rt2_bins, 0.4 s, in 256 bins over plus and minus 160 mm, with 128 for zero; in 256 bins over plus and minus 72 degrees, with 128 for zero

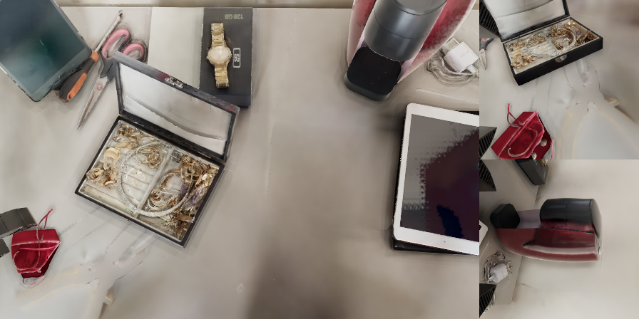R 368 -331 218, 93 27 -27, 28 -96 1, 94. L 326 368 95, 40 -56 -72, -28 67 -68, 94. Camera 173 55 954, 27 -2 -96, -6 -100 0

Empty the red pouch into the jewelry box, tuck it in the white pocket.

0 128 128 128 128 128 128 0 122 135 106 154 136 115 0
